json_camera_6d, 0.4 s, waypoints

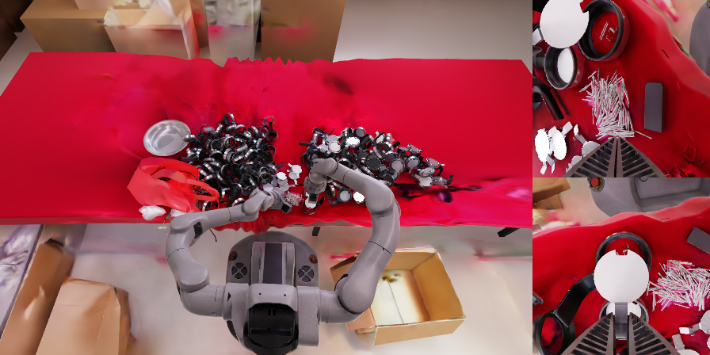R 235 80 1527, 6 31 95, -98 -16 12, 12. L 92 106 1558, 34 4 94, -52 84 15, 0. Camera 1425, 0 -53 -85
{"right": {"position": [0.235, 0.080, 1.527], "rotation": [-0.194, 0.935, -0.296, -0.979, -0.165, 0.120], "gripper": 0.012}, "left": {"position": [0.092, 0.106, 1.558], "rotation": [0.787, 0.537, -0.303, -0.518, 0.842, 0.150], "gripper": 0.000}}

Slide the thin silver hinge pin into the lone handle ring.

{"right": {"position": [0.235, 0.079, 1.528], "rotation": [-0.197, 0.935, -0.293, -0.978, -0.169, 0.118], "gripper": 0.006}, "left": {"position": [0.096, 0.101, 1.559], "rotation": [0.787, 0.538, -0.303, -0.518, 0.842, 0.151], "gripper": 0.041}}
